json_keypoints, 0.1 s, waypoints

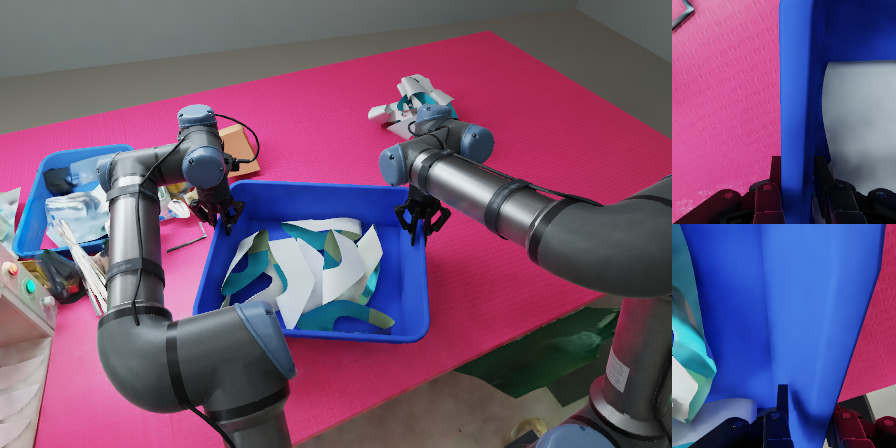R 522 -367 176, -36 21 -91, -51 -86 0, 23. L 775 57 173, -12 7 -99, -51 -86 0, 24. Camera 48 98 943, 60 -30 -74, -45 -90 0
{"right": {"points": [564.7, -391.5, 285.7, 532.6, -348.3, 176.3, 510.9, -385.3, 176.5]}, "left": {"points": [789.9, 49.4, 291.8, 764.4, 38.7, 173.0, 786.6, 76.1, 172.9]}}

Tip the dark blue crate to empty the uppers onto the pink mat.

{"right": {"points": [570.2, -405.5, 293.3, 533.3, -372.6, 183.6, 523.2, -389.8, 183.6]}, "left": {"points": [785.8, 41.0, 300.1, 767.5, 39.8, 181.0, 777.7, 57.1, 181.0]}}
